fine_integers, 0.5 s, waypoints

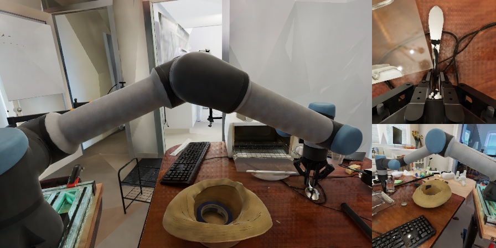R 865 115 22, 2 3 -100, 79 -62 0, 12. Camera 269 -379 455, 23 93 -28, 97 -25 -5
86489,11465,2222,-28104,-13635,-548,1222

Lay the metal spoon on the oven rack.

86517,11422,3563,-29418,-10535,-537,9
